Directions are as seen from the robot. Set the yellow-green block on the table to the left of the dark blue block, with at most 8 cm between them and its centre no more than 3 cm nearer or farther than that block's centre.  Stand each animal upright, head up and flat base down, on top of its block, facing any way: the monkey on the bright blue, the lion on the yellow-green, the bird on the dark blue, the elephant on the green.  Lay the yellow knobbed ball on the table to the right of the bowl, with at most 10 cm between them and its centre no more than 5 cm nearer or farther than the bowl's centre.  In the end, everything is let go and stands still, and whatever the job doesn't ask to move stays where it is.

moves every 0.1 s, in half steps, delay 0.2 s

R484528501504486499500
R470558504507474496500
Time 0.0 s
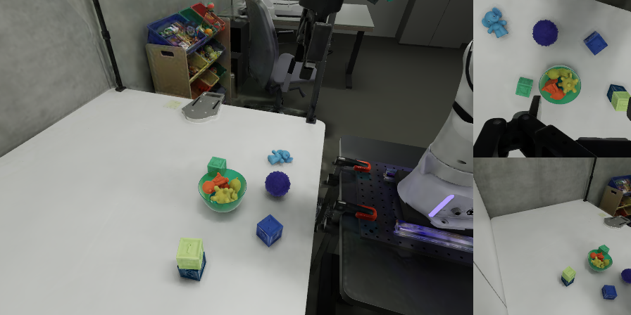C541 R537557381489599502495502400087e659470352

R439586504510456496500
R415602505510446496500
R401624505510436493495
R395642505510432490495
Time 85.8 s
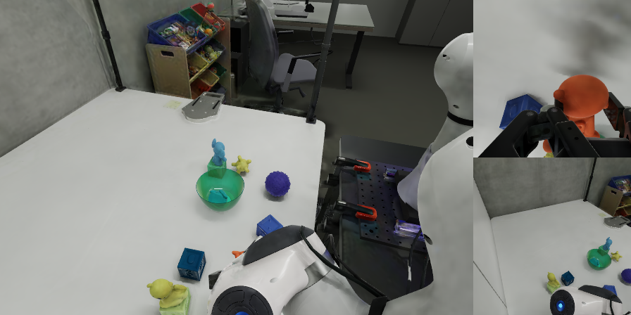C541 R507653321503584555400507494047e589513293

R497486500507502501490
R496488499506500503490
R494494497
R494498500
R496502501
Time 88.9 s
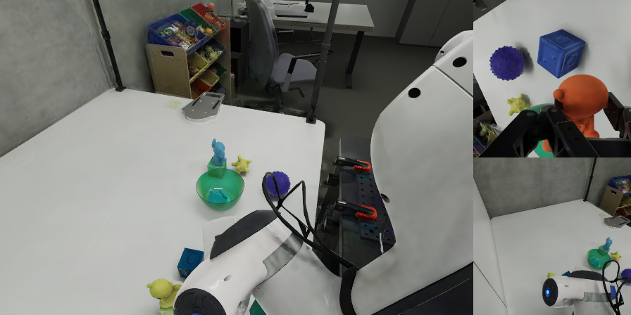C541 R513641336523568570464573442047e579508304

R535468524480452415490
R535468524478452415490
R534468526476454414490
R535468527476456414490
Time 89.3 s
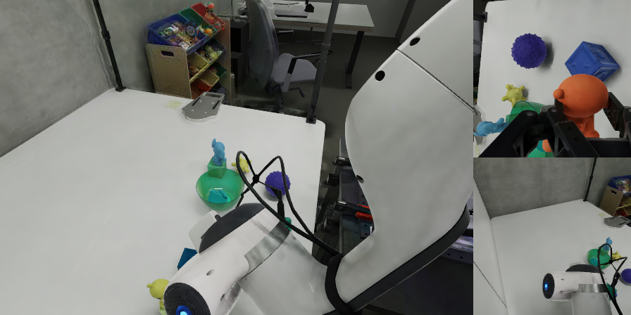C541 R517636342533560573510575434047e574507308

R537472528475458412490
R539478531473460411490
R542482531472464409490
R541486533472466409490
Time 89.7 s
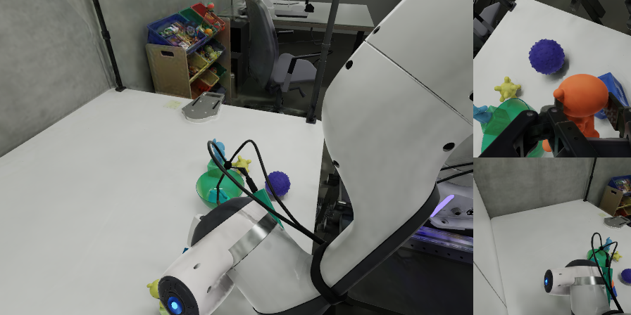C541 R521633348540552575547559434047e571507313

R537492528471468414490
R532498527471472416490
R527508518473476428490
R523516514476480439490
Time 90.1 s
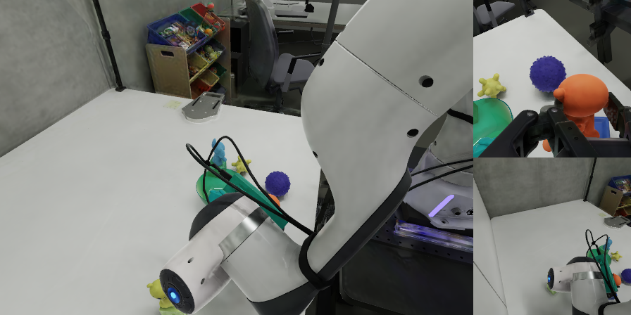C541 R526629355549541577578519440047e566508317

R514534506479484456490
R507550499483488469490
R510568487486496483490
R511582477490502493490
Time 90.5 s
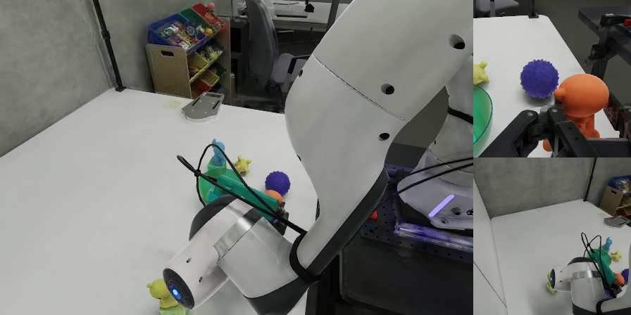C541 R528631358552536577584496446047e564511320

R510576479492504497490
R509568480490504499490
R507556482492504500490
R507546482492504500490
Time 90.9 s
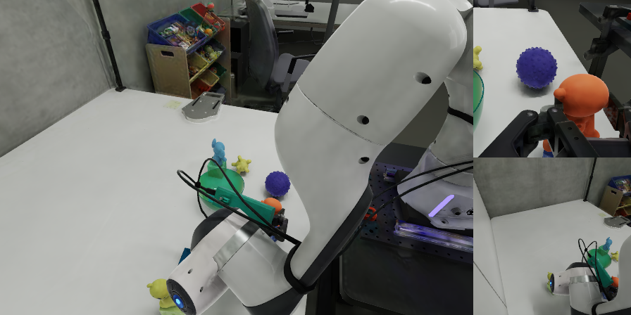C541 R529639357553535577584491447047e561517319

R510528487493502499490
R511512492496500496490
R514510492496500496490
R513508490496500496490
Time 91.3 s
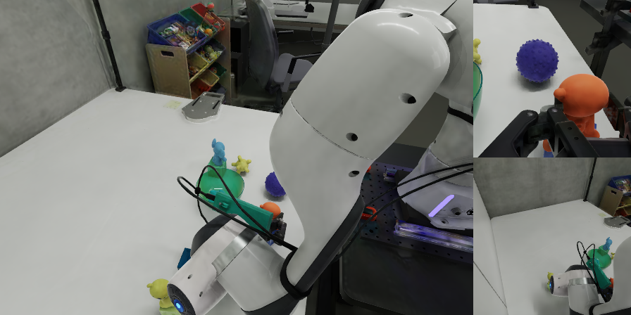C541 R529641357553535577584491446047e560520319

R513508490496500496490
R513508490496500496490
R513508490496500496490
R513508490496500496490
R511508492496500496490
R511508494
R508506497
R507502499
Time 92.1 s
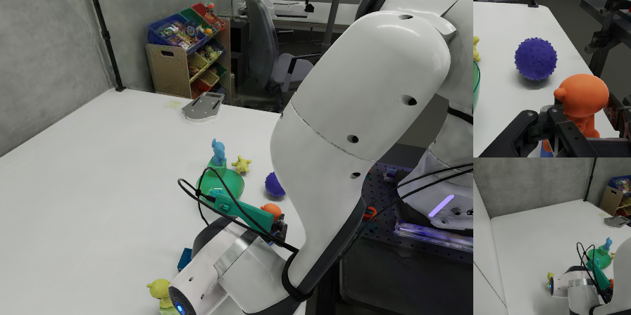C541 R529642356553535577584489447047e560520319

hold
hold
hold
hold
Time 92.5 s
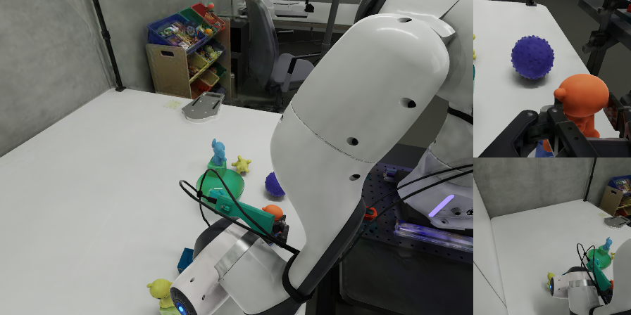C541 R530642356554535577584488447047e560520319

hold
R499500501499500501526
R499500501499500501526
R499500501499500501526
R499500501499500501519
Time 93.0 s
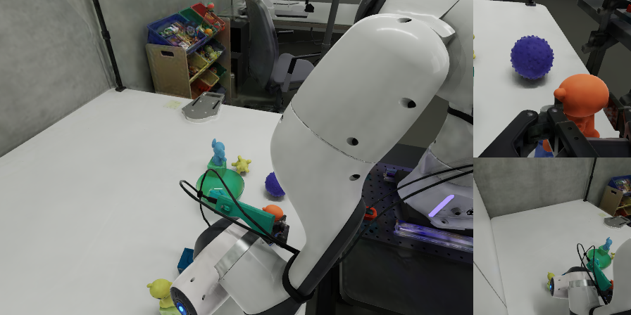C541 R530643356554535577584488447053e560520319

R499500501499500501509
hold
hold
hold
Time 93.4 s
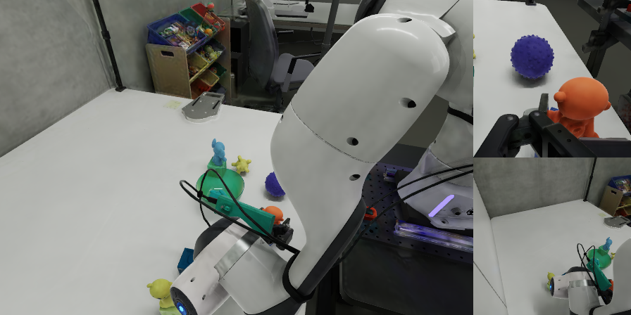C541 R530643356554535577584488447073e560520319

hold
hold
hold
hold
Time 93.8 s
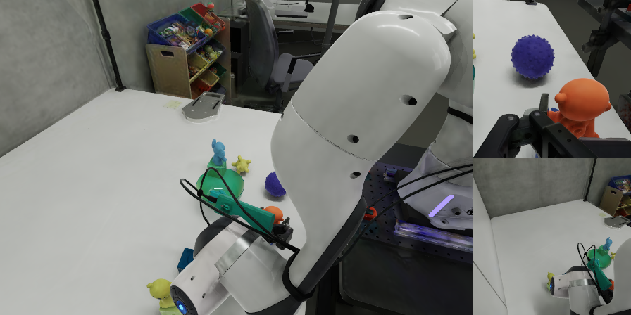C541 R530642356554536577584488447073e560520319

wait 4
R493494479499502499500
R485490459499502496500
R472482443
R463472435
R451468456494496500500
R439466479486490506500
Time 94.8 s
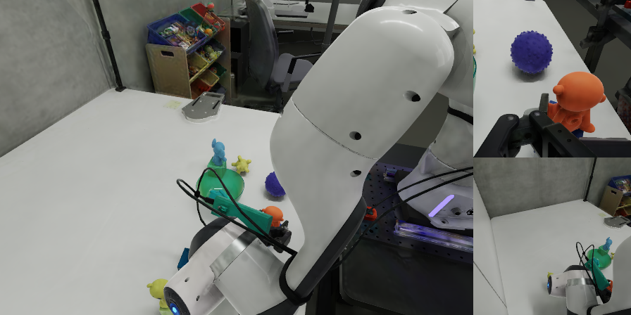C541 R527641351554538575583487446073e560519319

R442464510472488508500
R442460532460486511500
R442452561446482517500
R446444579435480520500
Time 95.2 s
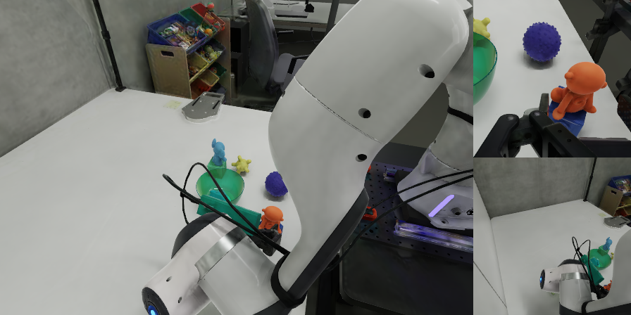C541 R518638348549549572586484452073e561513323

R452450585425478527500
R457458582419478529500
R460476582419472532500
R459494578422466535500
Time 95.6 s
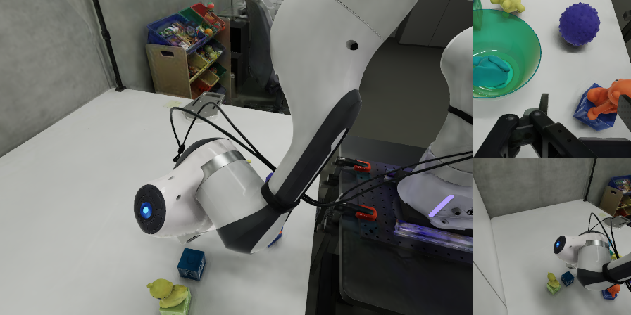C541 R508633359538574556591481464073e564498336

R463524573424464537500
R466548571426462537500
R459556566436464538500
R449554562445466538500
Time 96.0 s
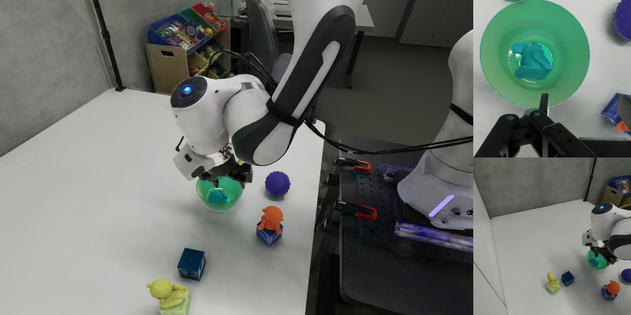C541 R499633374515596524598489485073e571486356

R443544545456470535500
R440538531465474530500
R462530504477482517500
R479524484486488506500
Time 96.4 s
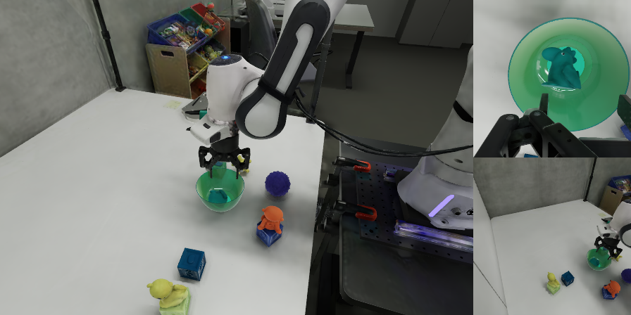C541 R493638386494600498600506500073e572487375

R483518472492490500500
R482514467494492500500
R483512472494494500500
R486514480494496500500
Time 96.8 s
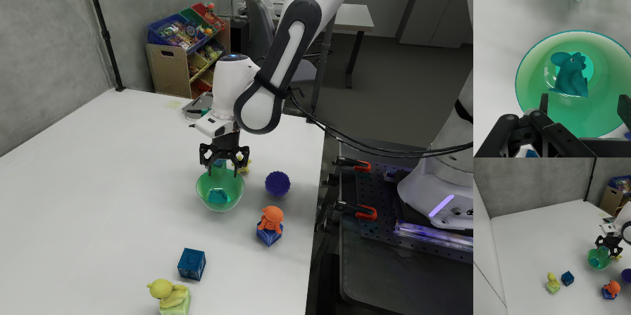C541 R492640388489599491599511504073e573489384

R487514484496496499500
R487514487496496499500
R489514489
R492512491
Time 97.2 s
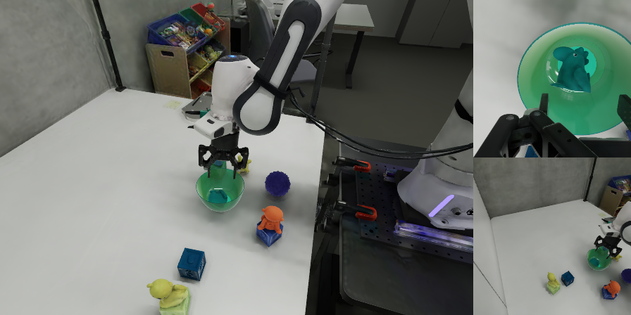C541 R491640387489599490599511505073e572490384

R496508496
hold
hold
R504496501
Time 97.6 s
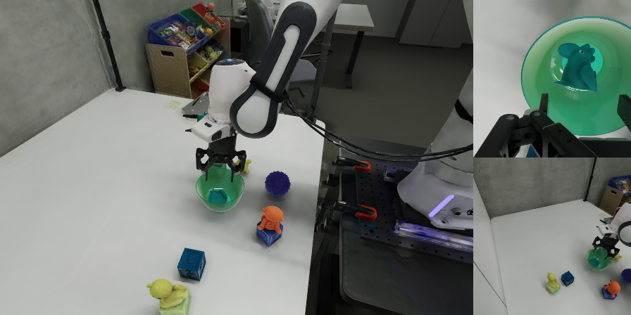C541 R489642385489599489599512505073e571491384

R504496499
R504496499
R504496499
R503496500
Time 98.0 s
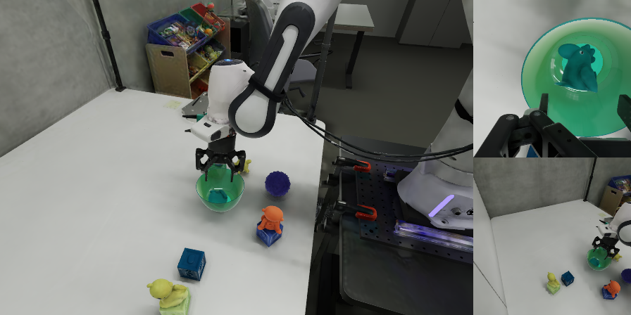C541 R490642386490599488599511506073e570492385

R503496500
R503496500
R503496500
R494514500
R484534499503502503500
R482554496
R479572496
R477580497
R476582499506502503500
R479572501506502503500
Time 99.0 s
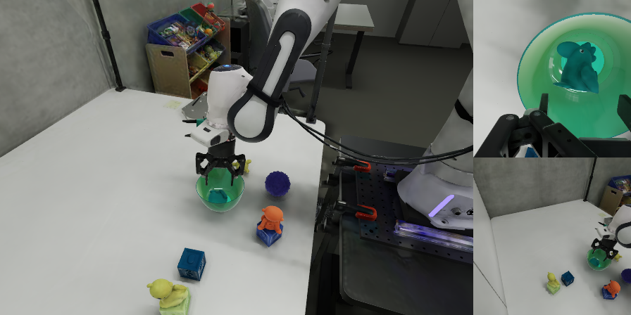C541 R489648384491599487599510506073e568495385

R477560503506502503500
R479546504506502506500
R480538506506502506500
R489528506506502503500
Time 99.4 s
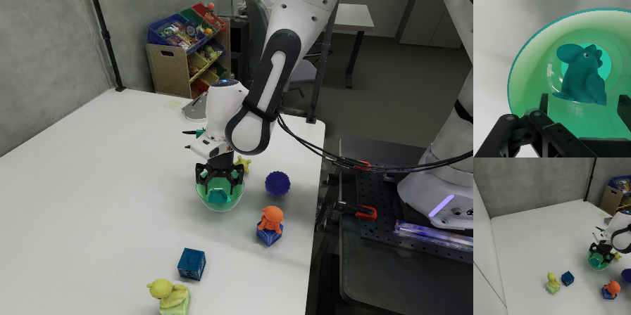C541 R489655383492599487599509506073e564500386

R499522504
R499518504504502501495
R497516506504500501495
R497516506
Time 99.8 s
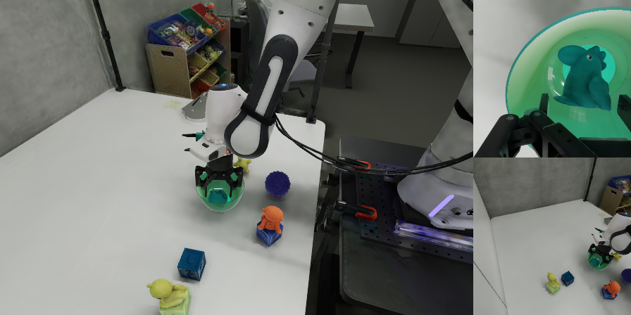C541 R488657383492599487599509505072e563502386

R497516506
R497516506
R497516506
R497514506
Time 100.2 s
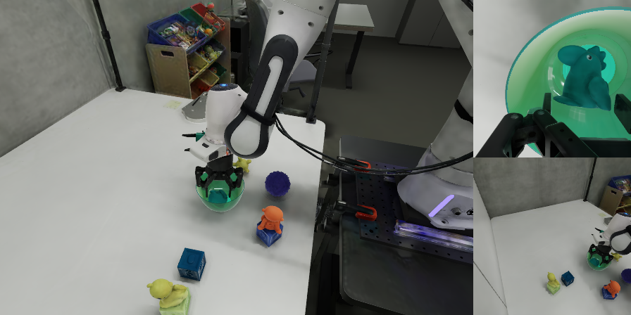C541 R489657383492599487599509506067e563503386

R493512504
R493508501
R494502500
R496500499501502501460
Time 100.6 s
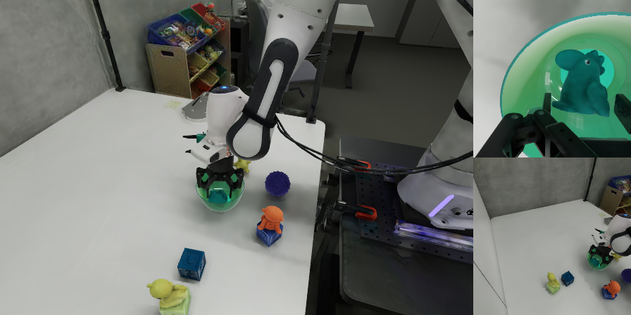C541 R489659384492599488599509506067e562504386

R497498500501502501460
R500498500501500501460
R501498501500500500460
R504498501501500499460
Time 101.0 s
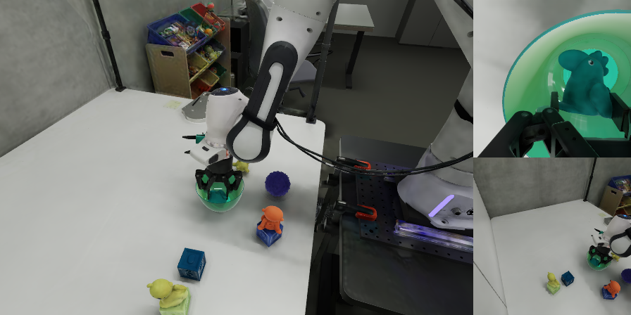C541 R488659383491599489599510505052e562504386

R504498501501500499460
R504498501501500499460
R504498501
R504498501
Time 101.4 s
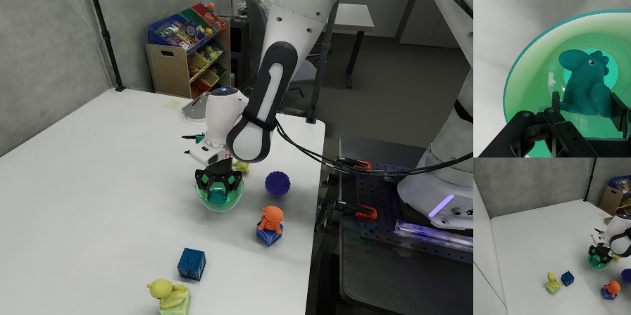C541 R488659383491599489599510505052e561504385

R504498501
R504498501
R508486500499502499490
R511476500497504497490
R513460499
R511446497
R513430496
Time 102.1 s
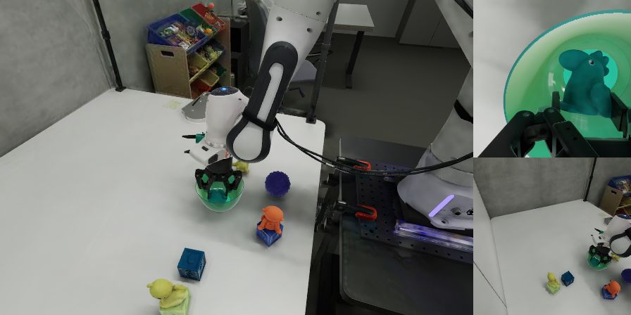C541 R488658384491599490599510504052e562503385

R513418493
R516404490496498496490
R516396487494498497490
R517398486494498497490
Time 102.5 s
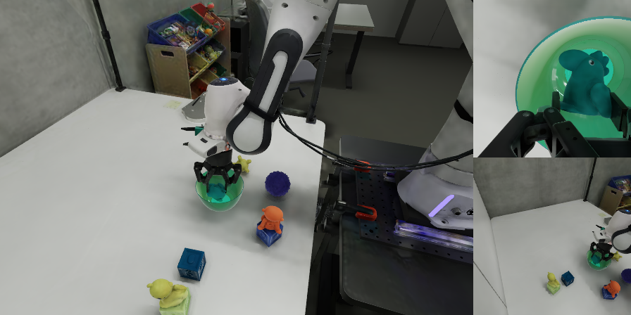C541 R487651385491599491599510504052e565498384

R517406486494498497490
R516434487
R510460487496500499490
R509480486
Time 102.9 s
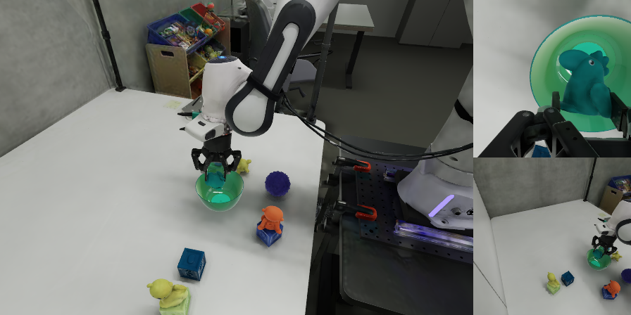C541 R487639385491599491599510505052e571491382

R509490486494500497490
R507492484493500499490
R506492486493500499490
R506490486493500499490
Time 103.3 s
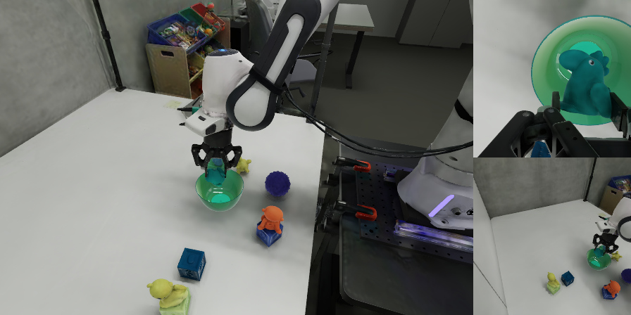C541 R487636385491599492599510505052e573488382

R504490487493500499490
R506490489
R504492493
R503494497
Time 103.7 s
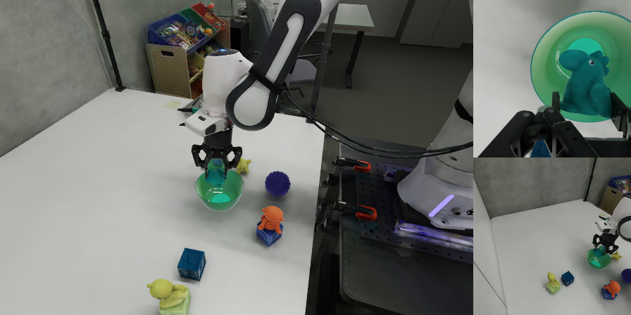C541 R488636384491599490599509504052e573488382

R503496500
hold
hold
hold
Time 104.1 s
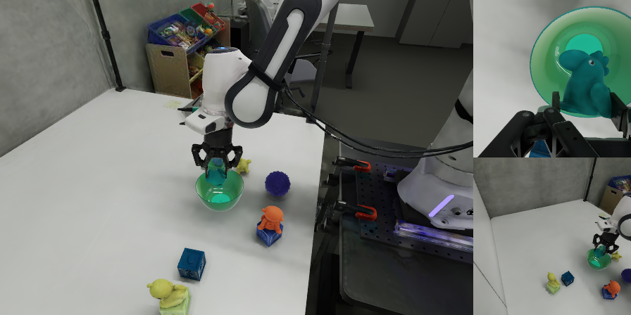C541 R488635384491599488599509505052e574488383

hold
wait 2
R503488477507508504490
R506478455513514510490
R516468414521528516490
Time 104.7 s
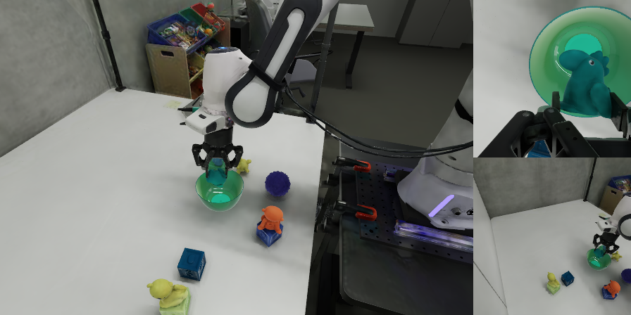C541 R488635383491599488599509505052e574487381

R526462384527536518490
R534466367527540521490
R530470388520532520490
R529478401517532520490
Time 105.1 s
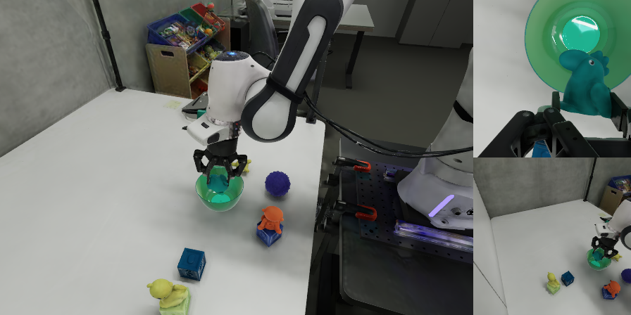C541 R491632369486599500599514493052e575483368

R521482428514528520490
R521500431515530518490
R517508435513526518490
R523522421515528518490
